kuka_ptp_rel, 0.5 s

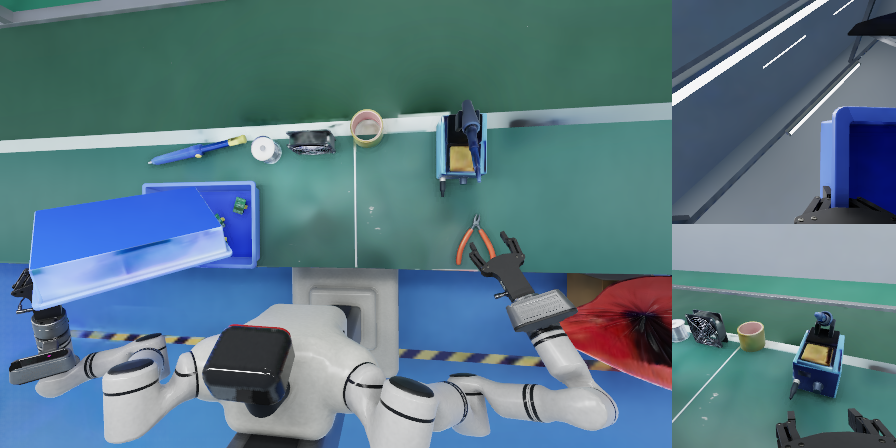R joints -18 102 -20 -99 -93 -109 119, 230 -427 181, 75 29 -60, 36 -93 0, 62. L joints 8 -102 -5 70 56 112 -64, 210 459 420, 86 -34 38, 5 -69 -73, 5. Camera 294 -203 933, -2 16 -99, -1 -99 -16

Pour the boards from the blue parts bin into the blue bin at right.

L: PTP_REL {A1 3.14, A2 -1.39, A3 3.99, A4 -1.04, A5 -4.15, A6 -1.05, A7 3.45}
L: GRIP(0.0)
